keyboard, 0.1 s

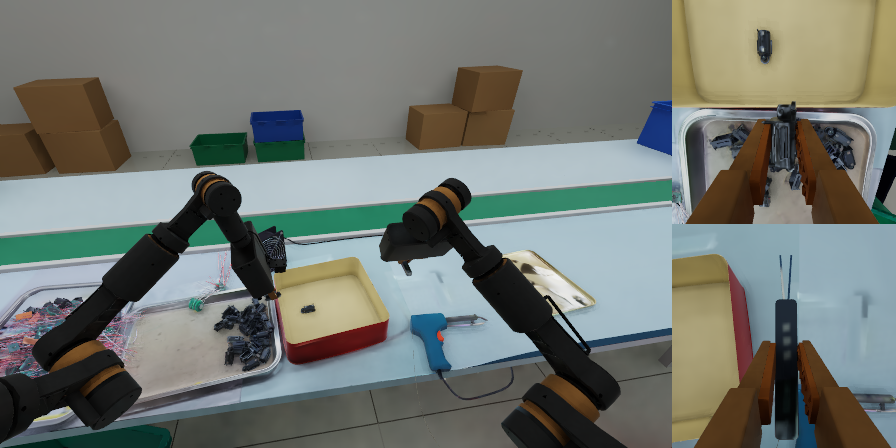R 155 471 566, -8 86 50, 99 0 15, 11. L -144 513 508, 27 96 6, 29 -2 -96, 13. Base. Camera 628, 0 55 83, 100 0 0

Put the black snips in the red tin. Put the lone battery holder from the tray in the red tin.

R> x11 L> d30 f11 x13
